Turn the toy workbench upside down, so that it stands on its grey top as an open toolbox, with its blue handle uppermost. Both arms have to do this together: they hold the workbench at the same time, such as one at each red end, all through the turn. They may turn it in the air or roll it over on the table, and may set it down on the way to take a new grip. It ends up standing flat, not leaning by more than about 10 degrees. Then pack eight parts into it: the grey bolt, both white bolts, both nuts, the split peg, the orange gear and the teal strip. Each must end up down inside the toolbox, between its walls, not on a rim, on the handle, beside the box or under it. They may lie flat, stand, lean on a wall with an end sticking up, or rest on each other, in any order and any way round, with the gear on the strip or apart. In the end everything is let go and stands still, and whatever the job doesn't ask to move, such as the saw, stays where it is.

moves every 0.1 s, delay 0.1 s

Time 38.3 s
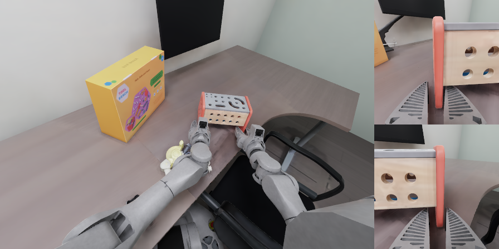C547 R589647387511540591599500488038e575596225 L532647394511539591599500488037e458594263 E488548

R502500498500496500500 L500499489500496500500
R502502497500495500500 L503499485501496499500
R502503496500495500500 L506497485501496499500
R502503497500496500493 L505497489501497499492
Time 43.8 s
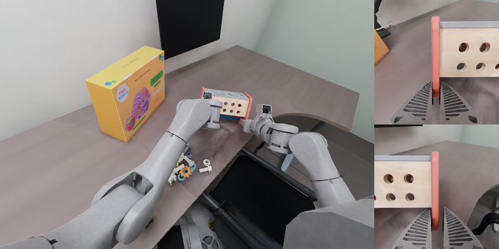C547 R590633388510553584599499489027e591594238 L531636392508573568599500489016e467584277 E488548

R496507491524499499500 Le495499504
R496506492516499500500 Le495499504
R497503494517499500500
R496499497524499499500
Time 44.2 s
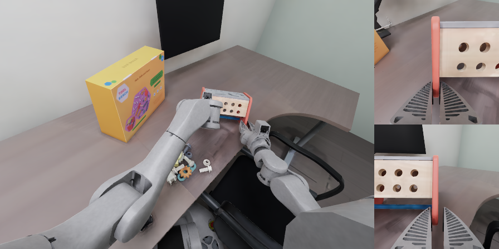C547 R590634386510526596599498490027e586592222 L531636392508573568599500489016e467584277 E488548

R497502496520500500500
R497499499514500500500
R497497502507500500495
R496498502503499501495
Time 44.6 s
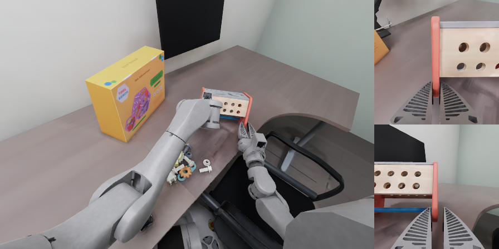C547 R590635385511506599599499489025e578595223 L531636392508573568599500489015e467584277 E488548

R496498502
R498498502
R498498501
R497498501
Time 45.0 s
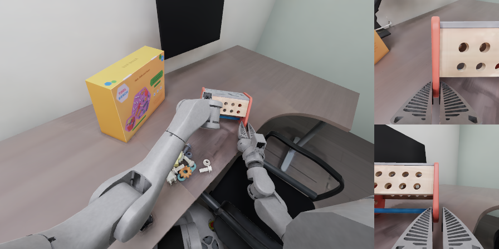C547 R590635385510505599599499490022e578595224 L531636392508573568599500489015e466584277 E488548

R498498501500500501479
R498498501500500501479
R500499500500500500487
R500499500500500500487
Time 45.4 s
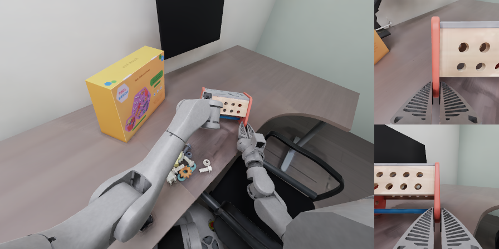C547 R589635385510506599599500490015e578595224 L531636392508573568599500489015e466584278 E488548

R500499500500500500487
L500501500500500500514
L500501500500500500512
L500501500500500500510
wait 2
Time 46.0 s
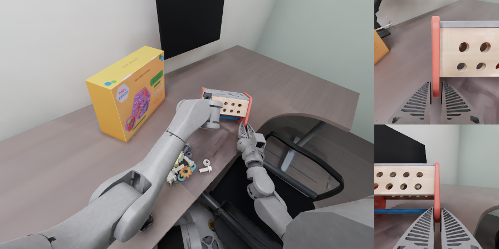C547 R589635385510506599599500490015e578595224 L531636392508573568599500489025e465585276 E488548

hold
L500499500506500499500
L500499500513500499500
L497502499521499498500
L496503498527499497500
L495505496528500496500
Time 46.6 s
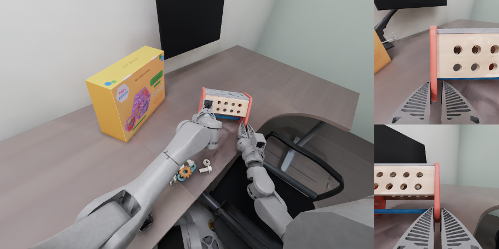C547 R589635385510506599599500490015e578595224 L533633393509549587599500489025e459591269 E488548

L495506495528500496500
L494507496522499498500
L496505497516500498500
L499503498508500499496
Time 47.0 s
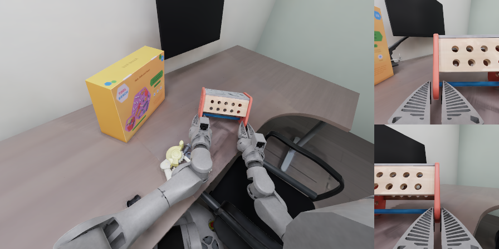C547 R589635385510506599599500490015e578595224 L531634392511518598599500489025e454595261 E488548

Le505501497
L501498501
hold
hold
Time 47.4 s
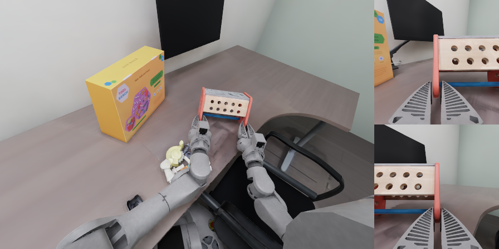C547 R589635385510506599599500490015e578595224 L532634392511515598599501489022e456595261 E488548

hold
L499500500500500499478
L499499500500500500478
L499499500500500500486
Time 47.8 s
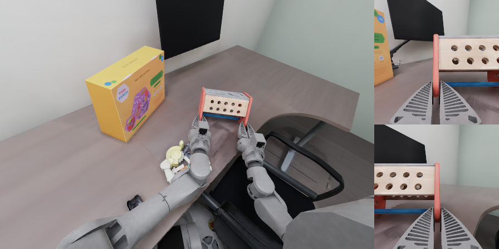C547 R589635385510506599599500490015e578595224 L531634392511515598599500489015e455596261 E488548

L500500500500500500486
L500500500500500500486
R500494499498501500490 L499494500498500500490
R500488499496501500490 L499488499495500500490
R498483498490500501490 L498483498490501501490
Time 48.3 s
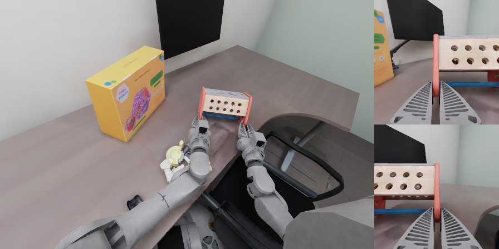C547 R589632385511508599599500489015e580594222 L531632392511519598599500489015e454596260 E488548

R497482496486501502490 L497481497486501501490
R496481495483501502490e517491492 L496480498484501502490
R496482496482501502490 L496482498482501502490
R496480498482501501490 L496480501482501503490e522491515
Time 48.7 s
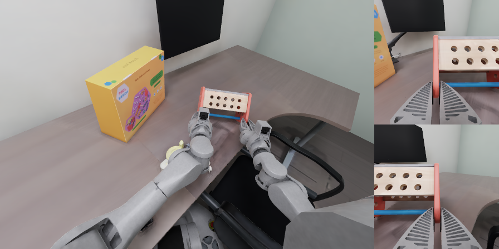C547 R587627384511533594599501488015e585592221 L530626390512542590599499487015e455595262 E488548

R495479501482501501490 L495478503482501503490e530486521
R496481503484501501490 L497481503483500502490
R498482504486501501490 L498481504485501502490
R501489505491501500490 L501488505490501502490
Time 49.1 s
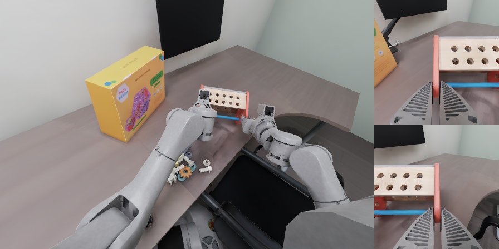C547 R585622383510554584599501487015e587595233 L527622391511561578599499487015e463591268 E488548

R502495506495500500490 L502494504495501501490
R502502503 L502500502
R502504502 L501503501
R502504501e508497498 L501503500
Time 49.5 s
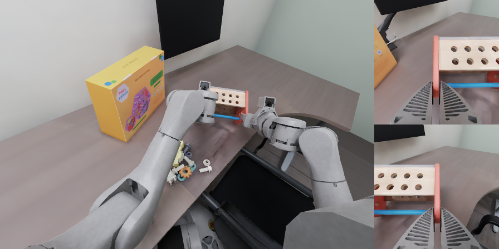C547 R584621384510559580599501488014e584598244 L527620392510567574599499486015e467586273 E488548

R502503500e507497499 L501502499
R503503499 L502502499
R503503498 L502502499
R502503499 L502502499
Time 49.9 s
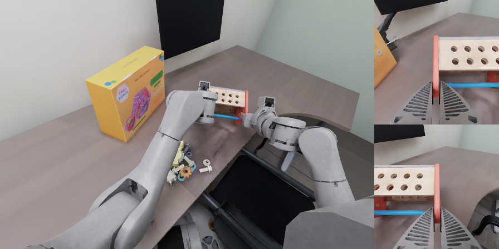C547 R584621385510559580599501488014e586597244 L527621393511567574599499486015e467587273 E488548

R502503499 L502502498
R502503499 L501501498
R502503499 L501501499
R502503499 L501501499
R502503499 L501501499
R502503499 L501501499
R502503499
R502503499
R502503499
R502503499
R502503499
R501503500499501499514 L500502499
R500504501499500500514 L500504500
R500504501504499499512 L500503500
R499500501509499499500
R497502497517499498500
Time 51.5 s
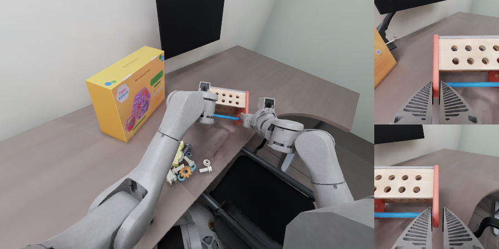C547 R585621386511554584599500487026e587595237 L527621392511567574599500486015e467586273 E488548

R498502497523499497500
R499507494523499497500
R498507493516500498500 Le495499504
R499505494517500499500 Le495499505
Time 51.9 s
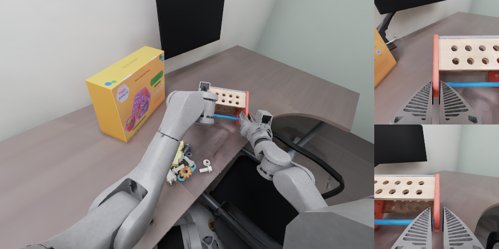C547 R585621386512526596599499487026e585592221 L527621392511567573599500486015e466586274 E488548

R499501498523500498500 L499501502
R500503497525500497500 L498501502
R500500500519500498500 L498500501
R499499502513500500500 L498500501
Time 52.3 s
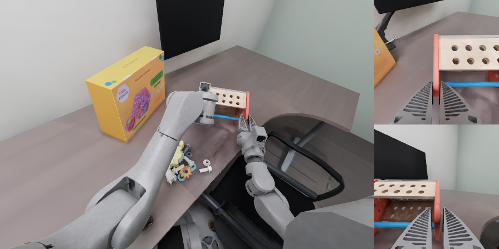C547 R585621384513496599599499487026e578594221 L528622392511567573599500485015e465586274 E488548

R498499502507500500496 L498500501
R497499502 L498500501
R496499502 L498500501
R497500501 L498500501
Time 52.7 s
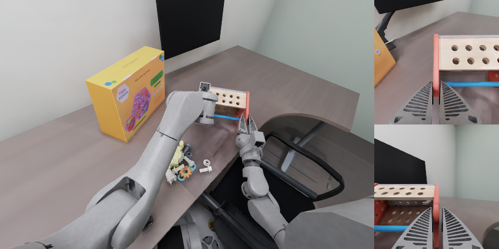C547 R586621385513490599599500487022e574596224 L528622392511567573599500485015e465586274 E488548

R497500501 L498500501
R497500501 L498500501
R497500500500499500478 L498500501
R498501500500499500478 L498500501
R499501500500500500486 L498500502
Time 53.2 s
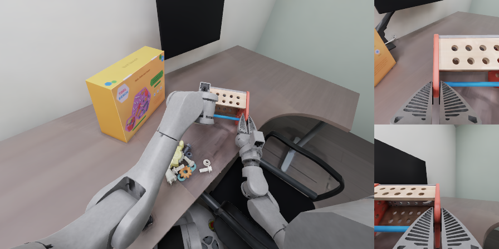C547 R585620385512490599599500487015e574596225 L528622392511567573599500485015e465586274 E488548

R499500500500500500486 L498500502
R499500500500500500486 L498500502
L498500501500499500514
L498500501500499500513
L499500502500499500511
L499498502
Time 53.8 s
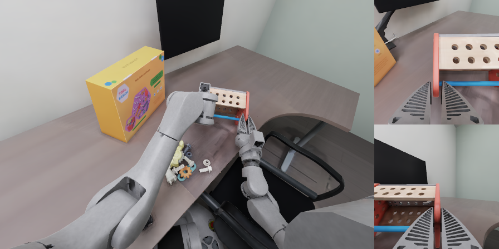C547 R585621385512490599599500488015e574596225 L528622392511568573599500485024e465586274 E488548

L499497502
L498497502
L498497502505498499500
L499498502510498498500
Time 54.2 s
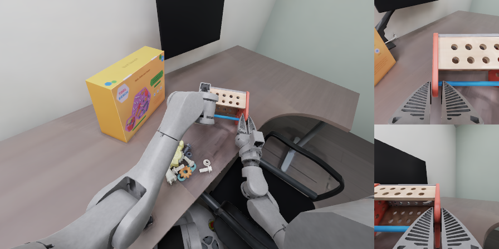C547 R585621385512490599599500488015e574596225 L527621393510566574599500486025e464587273 E488548

L501503498518500497500
L497504498524500497500
L495508496526500497500
L495508496527500497500
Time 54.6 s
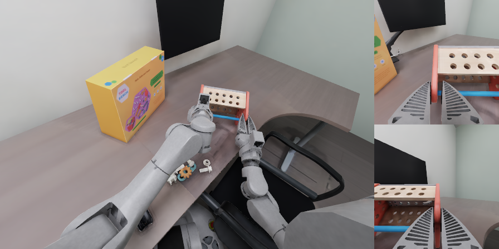C547 R585621385512490599599500488015e574596225 L528619394512541590599499487025e454594265 E488548

L496510496526500497500
L498509496526500497500
L500507496520500498500
L502504497514501498500
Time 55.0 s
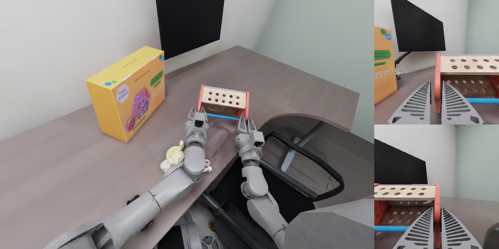C547 R585621385512490599599500488015e574596225 L527620393512506599599500488025e449597259 E488548

L502500500507501499496
L502499500
L503499499
L503499499
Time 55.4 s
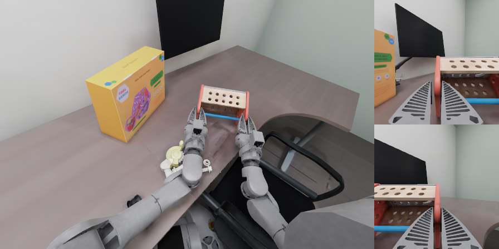C547 R585621385512490599599500488015e574596225 L527621392513497599599500487022e451596261 E488548

L503499499
L503499499
L501500500500500500478
L501500500500500500478
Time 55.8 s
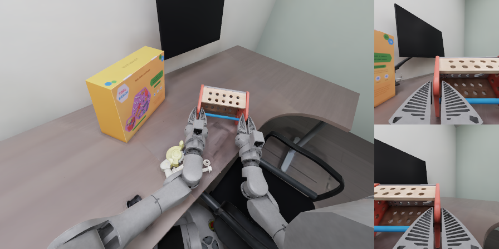C547 R585621385512490599599500488015e574596224 L527621392513496599599500487015e451596261 E488548

L500500500500500500486
L500500500500500500486
L500500500500500500486
R500496501498500500490 L500495500498500500490
R500491501496500501490 L500490501496500500490
R500488500491500501490 L500488501491500501490
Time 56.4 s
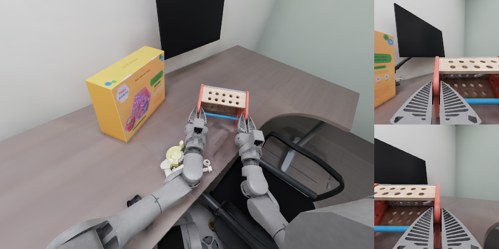C547 R584620385513492599599500487015e575595223 L527619393513498599599501487014e450596260 E488548

R500487501487500501490 L500489501487500501490
R499488502484499502490 L500490502483501501490
R499490503481499502490 L500492504481501502490
R499490504481500502490 L500491506480501502490e515496508
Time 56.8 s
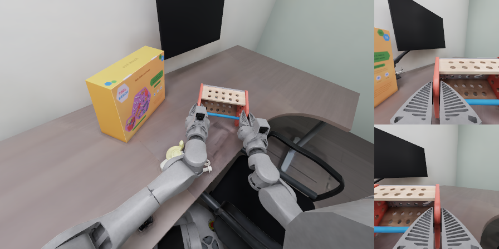C547 R584616387513513598599501487015e581592219 L527616394513519597599500487014e448596259 E488548

R499489506481500501490e508508526 L500490508481500502490e524492516
R499490509481500501490 L500491509481500502490
R500491511482500502490 L500491510481500502490
R500491512485500502490 L500493510483500502490
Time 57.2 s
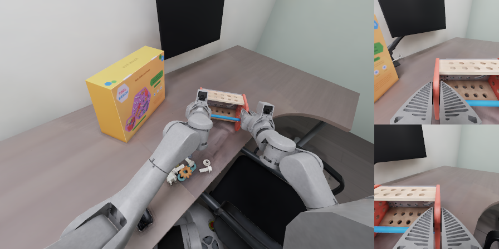C547 R584615388512542590599500487015e584595231 L526615396512547588599500486014e456593266 E488548

R502492512487500501490 L502494510486500502490
R502496510491501501490 L502497508491500501490
R502500508495501501490 L502501506495500500490
R502504504e511497508 L502504502497501500490e496494510
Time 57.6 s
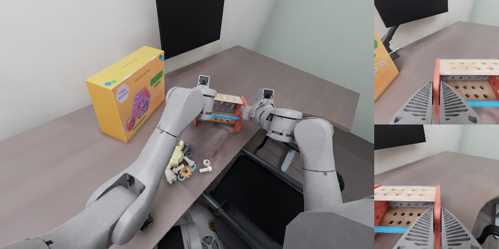C547 R583615391511558581599500487015e580599253 L526615400510562578599501487014e464585277 E488548

R502504502e518495496 L502505500e492497506
R502503501 L501504499
R501503499 L501504498
R501502499 L501504498
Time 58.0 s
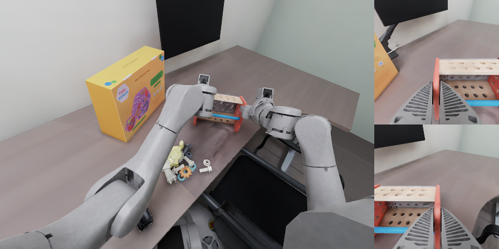C547 R584616392511557581599500487015e583598254 L526615400510562577599500486014e464584279 E488548

R501502499 L501504498
R501502499 L501504498
R501502500 L501504498
L501503499
L500503499
L500503499
L500503499
L500503499
L500503499
L500503499
R500503500500500500514 L500504499499500500514
R500505500500500500513 L500505500500500500513
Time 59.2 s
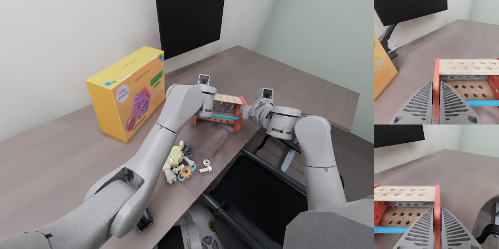C547 R584616392511558581599500486016e583598252 L527615400511563577599500486015e463584278 E488548

R500504499505501499512 L500504500504501499511
R499500500510501498500e511495462 L502501500509502498500
R497499497518500497500 L497500500518500497500
R500499497522500497500 L496501500524500496500
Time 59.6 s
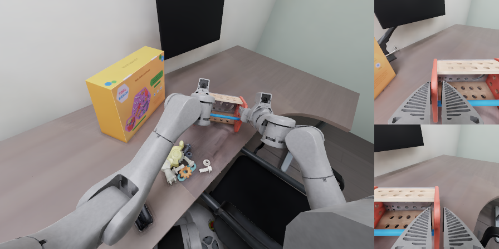C547 R584616393514548587599500485027e585597244 L528616401513554583599500484025e459587275 E488548

R498503492516499498500 L494505497514500497500
R499503492517499498500 L494505497515499498500
R500499497522500497500 L499496500524500496500
R499502495516500498500 L498506496515500497500
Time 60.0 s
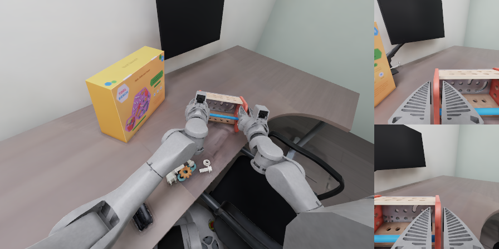C547 R584615392515517597599499485027e584594226 L528615401515523596599500484025e449594266 E488548

R499499496518500498500 L496504498515500498500
R499494498525499497500 L501496499523500497500
R499496499521500498500 L500502497519500497500
R499494500516500498500 L502498498514501497500
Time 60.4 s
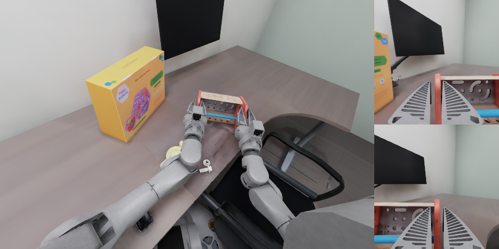C547 R584616390515493599599499485027e578596226 L526616400515502599599501485025e448595263 E488548

R497494502508499499496 L502494501507501498496
R497496503 L503495501
R497497502 L503495500
R497497501 L502496500
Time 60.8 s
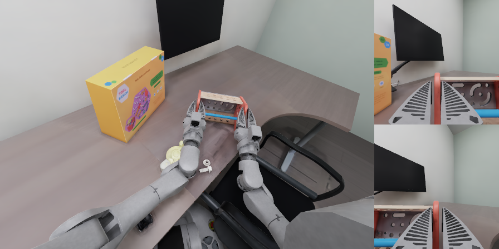C547 R585615390515483597599499485023e574598231 L526616400515494599599500485021e451594265 E488548

R497497501 L502496500
R497497501 L502496500
R498497501501500501478 L502496500501500500478
R498498501501500501478 L502496500501500500478
R500499500500500500487 L500498501501500500486
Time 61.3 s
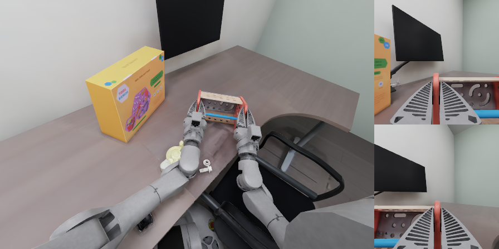C547 R584615391515483597599500485015e574598231 L527616400516493599599500484014e451594265 E488548

R500499500500500500487 L500498501501500500486
R501499500500500500487 L500498500500500500486
R501494502497500500490 L500493502497500501490
R501488503495500501490 L500488503495500501490
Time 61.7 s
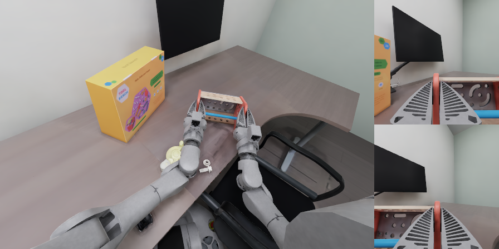C547 R584614391515484598599500485015e575598230 L526615400516494599599500484014e451594265 E488548

R501485507489500501490 L500486507489500501490
R501485511483499502490 L501486510483499502490
R501485514480499502490 L501485513479499503490
R501486515478499502490e515500517 L501487515478500503490
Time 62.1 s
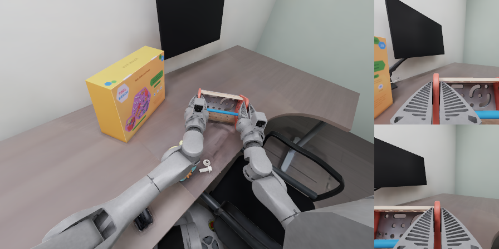C547 R584609396514507599599501486015e581596229 L527609404515517597599500485014e449593267 E488548

R500487517478499502490e508507536 L501487517478500503490
R501487519478500502490 L501486518479499503490
R501487520479500502490 L501486518481499503490
R502489520481499501490 L503489517482500503490
